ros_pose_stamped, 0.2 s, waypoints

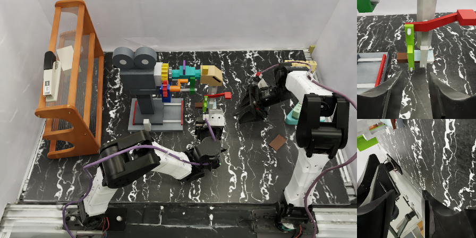R 331 -180 112, 0 81 -59, -17 -58 -79, 37. L 318 -68 129, 100 -1 1, -1 -100 -2, 32. Camera -172 -4 921, 52 4 -85, 2 -100 -4
right_pose: {position: {x: 0.3315, y: -0.1798, z: 0.1120}, orientation: {x: -0.889, y: 0.076, z: 0.036, w: 0.450}}
right_gripper: {position: 0.0374}
left_pose: {position: {x: 0.3184, y: -0.0678, z: 0.1287}, orientation: {x: -0.703, y: 0.010, z: -0.711, w: 0.002}}
left_gripper: {position: 0.0324}

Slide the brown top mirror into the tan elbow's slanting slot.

right_pose: {position: {x: 0.3317, y: -0.1798, z: 0.1121}, orientation: {x: -0.888, y: 0.077, z: 0.036, w: 0.451}}
right_gripper: {position: 0.0380}
left_pose: {position: {x: 0.3186, y: -0.0660, z: 0.1340}, orientation: {x: -0.698, y: 0.004, z: -0.716, w: 0.004}}
left_gripper: {position: 0.0328}
